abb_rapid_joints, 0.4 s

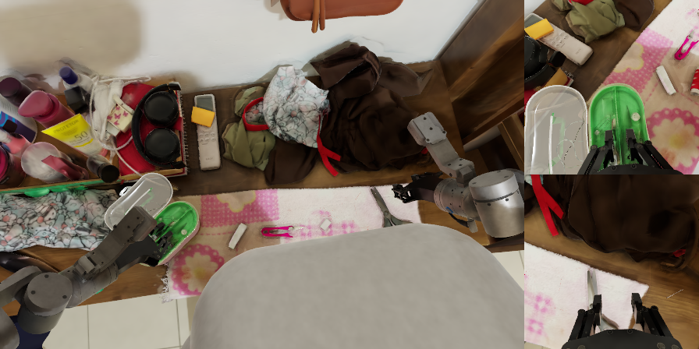R joints -28 73 -12 -133 87 43 -39, 264 -254 89, 34 12 -93, 32 -95 0, 36. L joints -39 98 100 -127 -46 -2 -3, 227 233 86, 42 -54 -73, -78 -62 1, 17. Camera 118 54 896, 24 -3 -97, -12 -99 0
T_ROB_R: MoveAbsJ [-28.4,72.7,-12.3,-132.9,87.4,43.5,-38.9], vmax, fine, tool0;
T_ROB_R: g_MoveTo 36.4;
T_ROB_L: MoveAbsJ [-38.5,97.5,99.8,-126.8,-45.9,-2.4,-2.9], vmax, fine, tool0;
T_ROB_L: g_MoveTo 16.5;

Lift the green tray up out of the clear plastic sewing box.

T_ROB_R: g_MoveTo 36.2;
T_ROB_L: MoveAbsJ [-38.2,96.5,100.2,-125.7,-45.5,-2.9,-2.4], vmax, fine, tool0;
T_ROB_L: g_MoveTo 16.0;
